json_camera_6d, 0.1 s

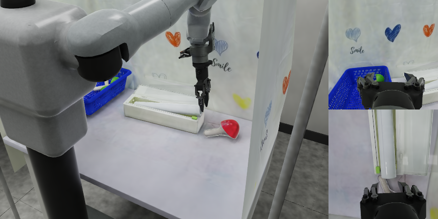R 164 -10 1324, 11 93 36, 40 -37 84, 57. L -320 -163 1357, 59 -22 78, 79 34 -51, 89. Camera 840, 0 -83 -56
{"right": {"position": [0.164, -0.010, 1.324], "rotation": [-0.911, -0.050, 0.410, 0.398, -0.372, 0.839], "gripper": 0.057}, "left": {"position": [-0.320, -0.163, 1.357], "rotation": [0.153, -0.915, -0.373, 0.793, 0.339, -0.506], "gripper": 0.089}}

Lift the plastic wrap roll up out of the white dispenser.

{"right": {"position": [0.160, -0.010, 1.326], "rotation": [-0.916, -0.073, 0.394, 0.389, -0.403, 0.829], "gripper": 0.057}, "left": {"position": [-0.320, -0.163, 1.357], "rotation": [0.153, -0.915, -0.373, 0.793, 0.339, -0.506], "gripper": 0.089}}
